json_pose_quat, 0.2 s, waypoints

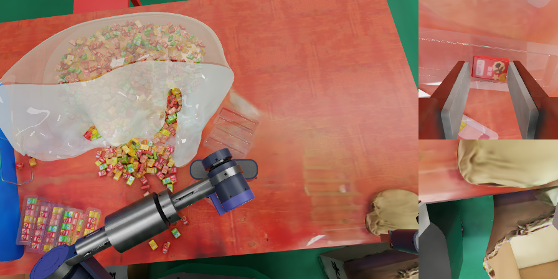R 415 -468 107, 2 0 -100, 2 -100 0, 90. L 555 -33 37, 7 -6 -100, 5 -100 7, 27. Camera 416 -41 853, 29 8 -95, 6 -100 -7
{"right": {"position": [0.415, -0.468, 0.107], "rotation": [0.002, 1.000, 0.012, 0.010], "gripper": 0.090}, "left": {"position": [0.555, -0.033, 0.037], "rotation": [0.032, 0.999, 0.025, 0.034], "gripper": 0.027}}

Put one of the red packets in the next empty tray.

{"right": {"position": [0.414, -0.467, 0.105]}, "left": {"position": [0.554, -0.032, 0.034], "rotation": [0.029, 0.999, 0.023, 0.033], "gripper": 0.021}}
